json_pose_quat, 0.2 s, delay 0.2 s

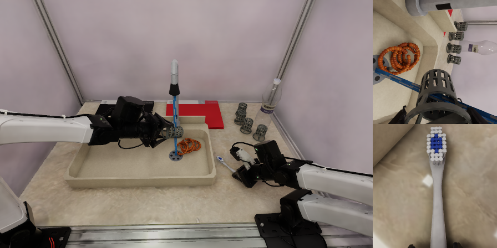R 194 -284 14, 49 40 -77, 61 -79 -2, 28. L 289 -9 173, 45 -73 -51, 26 -44 86, 57. Camera -199 -35 638, 75 -7 -66, -7 -100 2
{"right": {"position": [0.194, -0.284, 0.014], "rotation": [0.118, -0.893, -0.298, -0.316], "gripper": 0.028}, "left": {"position": [0.289, -0.009, 0.173], "rotation": [0.477, 0.837, 0.232, 0.136], "gripper": 0.057}}

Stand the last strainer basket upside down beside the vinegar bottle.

{"right": {"position": [0.195, -0.284, 0.055], "rotation": [0.123, -0.896, -0.292, -0.310]}, "left": {"position": [0.285, -0.017, 0.175], "rotation": [0.491, 0.828, 0.221, 0.158], "gripper": 0.017}}
